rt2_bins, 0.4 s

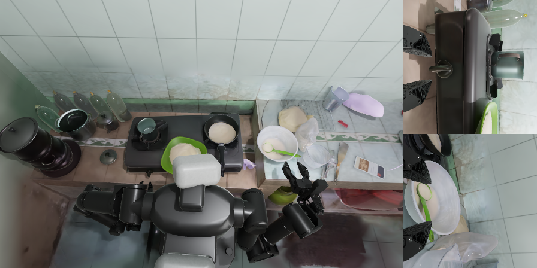R 289 -478 367, 96 10 -27, 5 -98 -19, 63. L 207 320 109, 97 0 -26, 0 -100 0, 38. Camera -128 -41 1395, 47 3 -88, 6 -100 0

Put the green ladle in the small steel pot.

0 135 109 118 201 131 104 127 128 128 128 128 128 128 149
